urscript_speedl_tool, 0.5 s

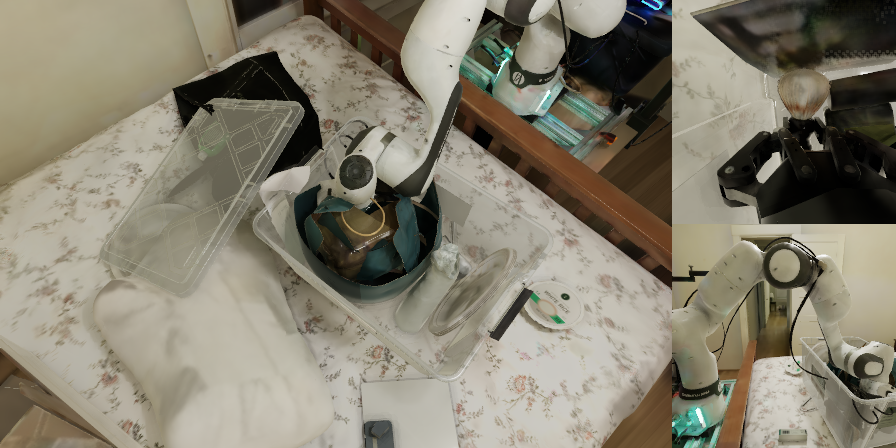R 53 1115 588, 2 97 23, 71 15 -69, 37. Camera 1123, 0 89 45, 100 0 0

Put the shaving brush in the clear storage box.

speedl(in_tool([0.000, -0.001, 0.000, 0.01, 0.00, 0.00]), a=5)
rq_move(105)
